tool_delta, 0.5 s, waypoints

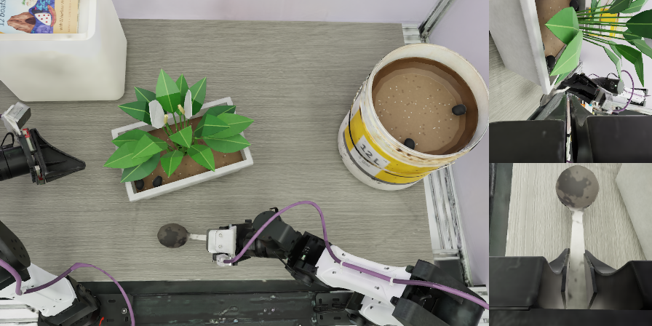R -24 972 147, -89 44 11, 0 -25 97, 15. L -304 870 283, 85 32 42, 32 -95 6, 0. Camera 1054, 4 95 31, 100 -4 0

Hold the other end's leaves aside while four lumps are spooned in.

R473486519538527510485 L500500500500500499500
